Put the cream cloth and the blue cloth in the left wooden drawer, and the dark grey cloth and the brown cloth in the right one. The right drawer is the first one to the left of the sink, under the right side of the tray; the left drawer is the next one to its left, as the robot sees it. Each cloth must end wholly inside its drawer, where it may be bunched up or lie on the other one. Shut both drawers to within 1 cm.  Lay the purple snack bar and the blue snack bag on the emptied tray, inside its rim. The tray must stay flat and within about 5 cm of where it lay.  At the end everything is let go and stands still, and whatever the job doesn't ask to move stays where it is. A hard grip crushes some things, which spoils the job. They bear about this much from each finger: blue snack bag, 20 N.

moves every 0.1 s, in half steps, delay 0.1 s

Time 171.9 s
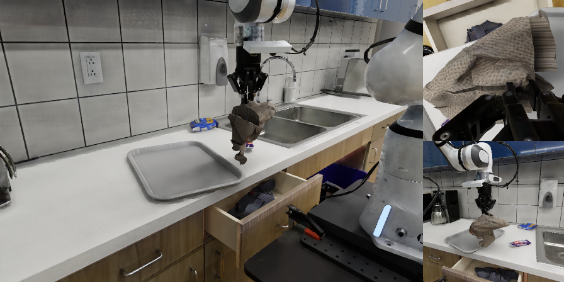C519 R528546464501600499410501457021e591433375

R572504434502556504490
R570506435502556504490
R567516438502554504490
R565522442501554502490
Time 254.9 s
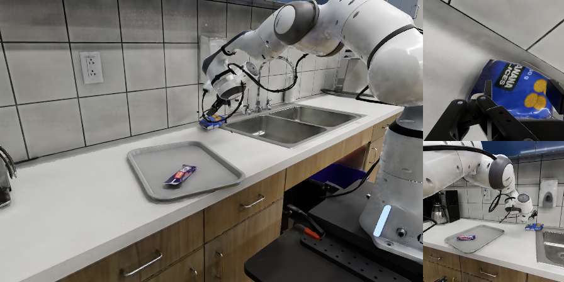C519 R501577579457562566549455575066e566493447

R513506504485524514500
R519508506487522514500
R520510508487522514500
R517512507487522514500
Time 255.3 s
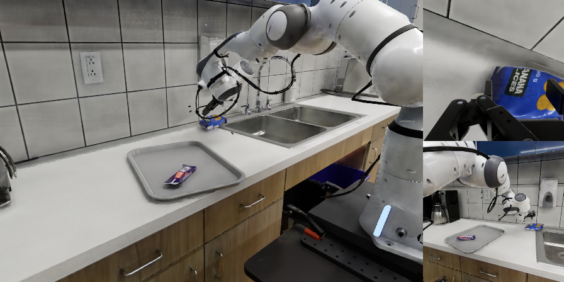C519 R498577578458563566559464572066e561493445

R513512504485524514500
R513514504488522511500
R519514506490516507500
R522514509495512503500
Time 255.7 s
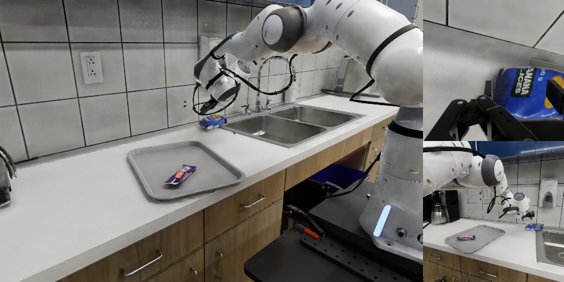C519 R496577578459564565566472569066e558493443

R529514512496510502500
R533516512496510502500
R533516512496508502500
R531516513496508502500
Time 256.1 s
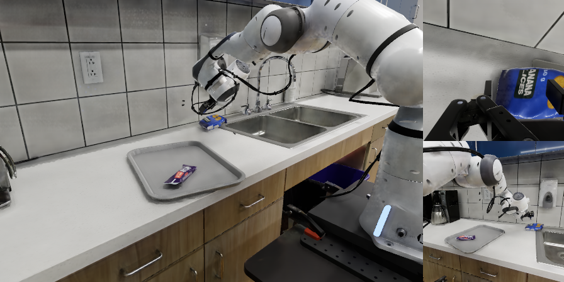C519 R495577577460564565568473568066e557493442

R528514510498508501500
R520508508
R507502505
R501498502
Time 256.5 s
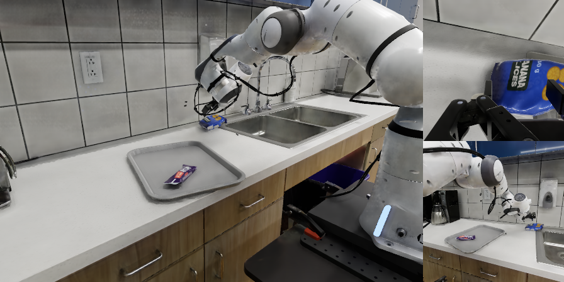C519 R499579579462565566570474567066e558494443

R498496501
hold
hold
hold
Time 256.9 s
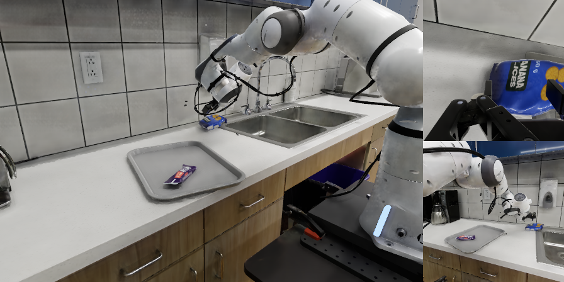C519 R499578579462565566570474566066e558494443

hold
R485504510503500501460
R472510521503500501460
R460514532505502502460
R452520538505500502460
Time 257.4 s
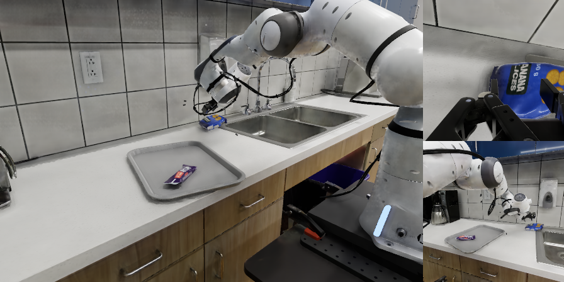C519 R498578580461564567571474566054e557496443

R461520529504500500460
R465522532504498500467
R471520531504498500476
R474516533504498503486
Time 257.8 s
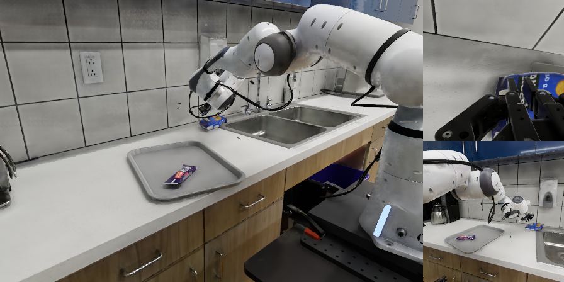C519 R492581583462562569572473564010e553507443

R481512525503498501495
R486516521
R491516518
R493518517
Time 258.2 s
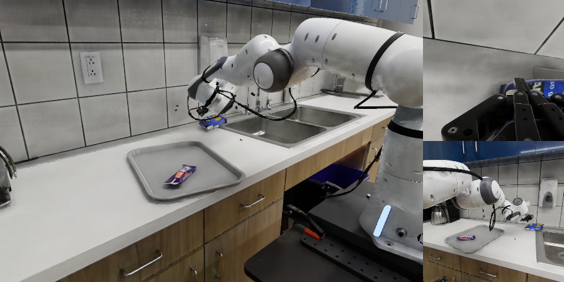C519 R490583586462560570573473563000e553515443

R495518516
R497520515
R496520513
R498514510
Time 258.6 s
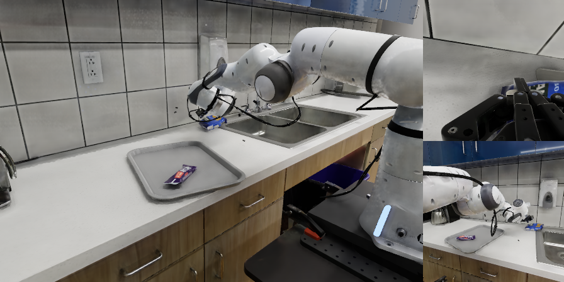C519 R489585588461560570573473563000e554521443

R500508509
R502504508
R505500509
R506500508
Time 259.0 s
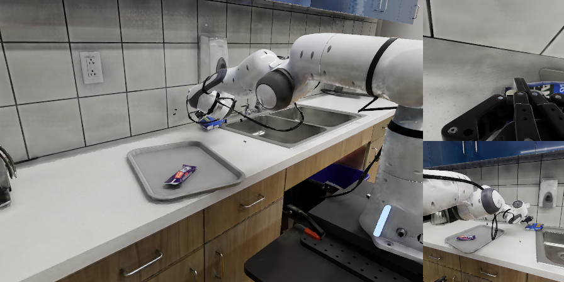C519 R488587588461560570572473563000e555525443

R508502507
R510502506
R507502505
R504502503
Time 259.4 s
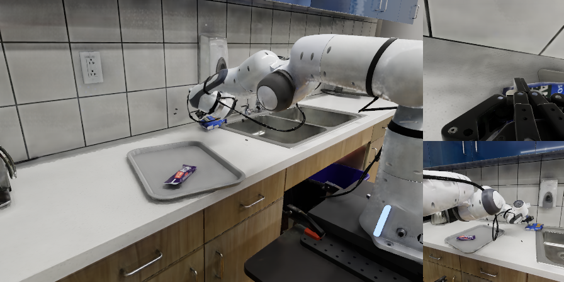C519 R489587589461560570572473564000e556526444

hold
hold
R499504498
R499508498
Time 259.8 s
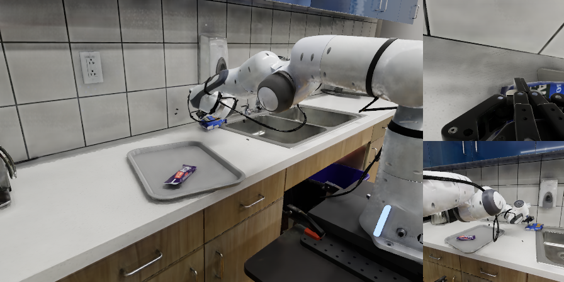C519 R489587589461561569572473564000e556527444

R499510498
R500512500
R501512502
R501512502
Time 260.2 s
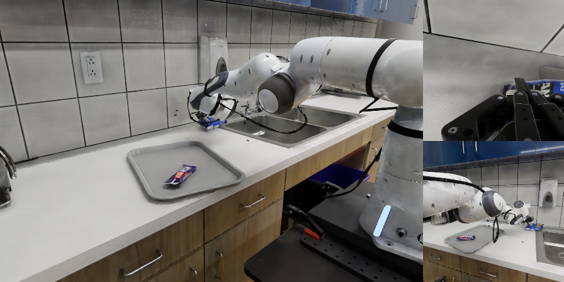C519 R489588589461561569572473564000e556528444

R502512504
R502510504
R504512503e512522501
R504514503
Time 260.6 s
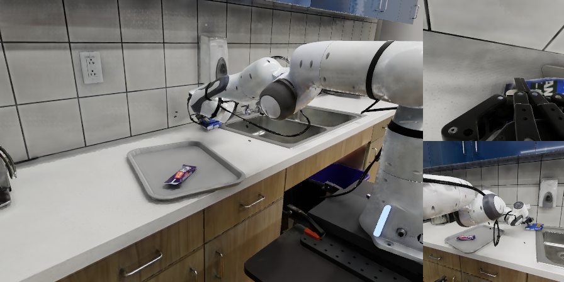C519 R489590589461561569572472564000e558532444

R504512500
R504510500
R504508498
R504508498
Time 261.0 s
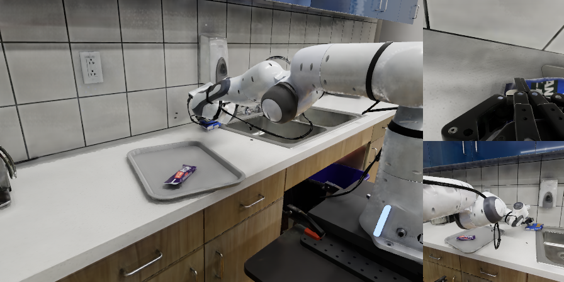C519 R489591589462561570572472564000e559534444

R504508498
R504508498
R500500500
hold
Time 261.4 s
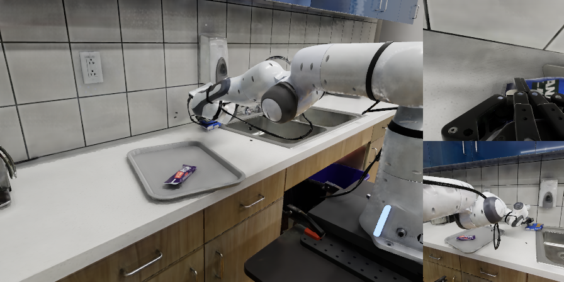C519 R488591589461561569572473564000e559534444

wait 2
R504504500
R506506499
R513506500
R520504499
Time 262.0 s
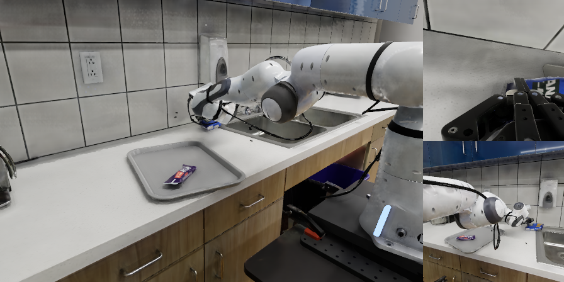C519 R488591589461560569572473564000e559534444

R527504500
R529506499
R527506495
R526506493
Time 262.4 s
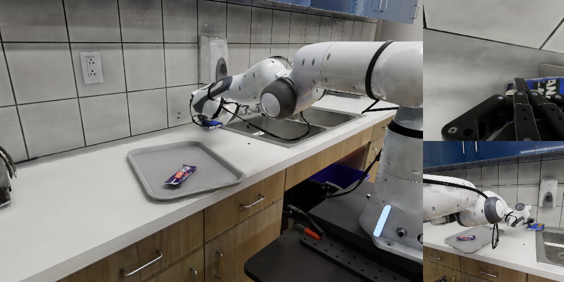C519 R491591590460559570571473564000e559532444

R525506492
R525506492
R520506490
R517506489
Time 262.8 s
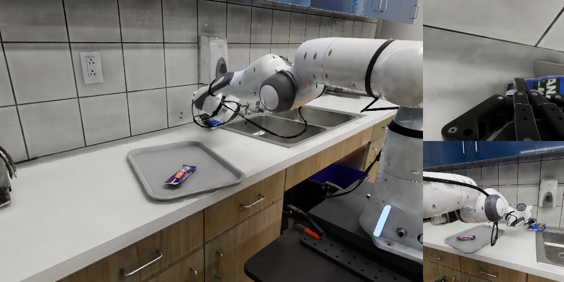C519 R493591590460559570571473565000e559529445

R512504489
R511504490
R511504490
R509504491
